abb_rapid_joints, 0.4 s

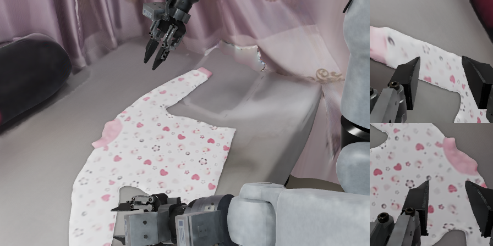R joints 50 63 -104 95 99 -20 -9, 533 33 211, 24 52 -82, 91 -42 1, 37. L joints 142 -21 -56 -126 -117 -32 -8, 353 410 133, 86 7 -50, 45 -58 69, 45. Camera 22 733 719, 40 -67 -63, -86 -51 0
T_ROB_R: MoveAbsJ [49.6,63.5,-104.0,94.7,99.3,-19.6,-9.2], vmax, fine, tool0;
T_ROB_R: g_MoveTo 37.5;
T_ROB_L: MoveAbsJ [141.6,-21.0,-55.7,-125.6,-116.5,-31.9,-8.2], vmax, fine, tool0;
T_ROB_L: g_MoveTo 44.7;

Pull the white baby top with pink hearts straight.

Stop;
